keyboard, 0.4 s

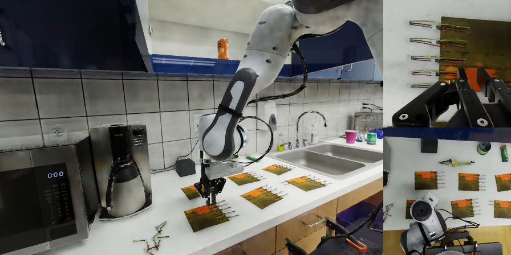R 56 374 568, -3 100 1, -91 -2 -42, 21. Camera 424, -1 13 99, 100 5 0

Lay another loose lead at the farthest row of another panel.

> a48 s21 q11 x1
